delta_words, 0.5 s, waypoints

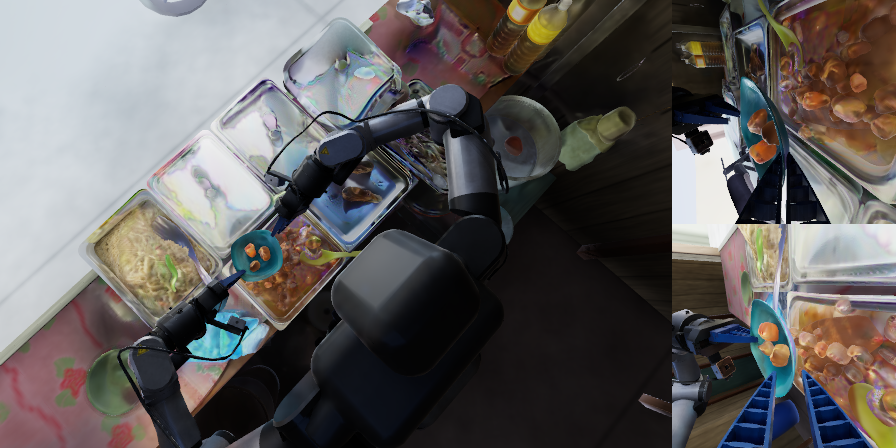R -159 861 131, -57 52 -63, 34 85 40, 26. L -258 878 18, 56 55 62, -37 84 -40, 3. Camera 1049, 0 98 17, 100 0 0

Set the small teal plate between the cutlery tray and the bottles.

R left 15 down 17 near 18 tipaway 0 close 26 L right 0 tipaway 0 close 3
